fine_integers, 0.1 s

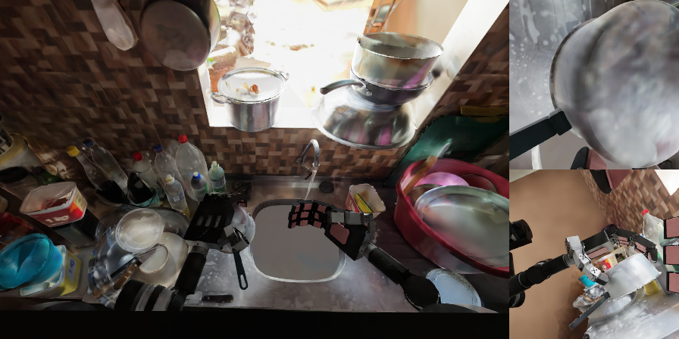R 454 -172 244, 63 48 61, 15 69 -70, 86, tips -30 89 164, 2 178 201, -1 204 178, 0 224 149. L 456 61 172, 31 -92 -24, -80 -39 46, 90, tips -49 -84 160, 18 -196 197, 14 -220 172, 10 -236 140. Base. Camera 113 -1 862, 66 1 -75, 1 -100 -1
45427,-17229,24382,-7069,5915,-4097,8625,-2951,8912,16364,184,17798,20082,-138,20412,17782,38,22407,14897,45592,6122,17166,17882,-7107,9783,8964,-4920,-8422,15985,1765,-19555,19723,1352,-22038,17231,1049,-23643,14043,0,0,0

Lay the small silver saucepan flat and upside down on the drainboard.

45254,-17993,24286,-7305,5736,-4112,8523,-2951,8912,16364,54,17709,20007,-243,20338,17727,-75,22324,14841,45812,6128,16646,18284,-6936,9452,8834,-4899,-8422,16011,1787,-19564,19727,1376,-22046,17234,1044,-23642,14043,0,-1,-2
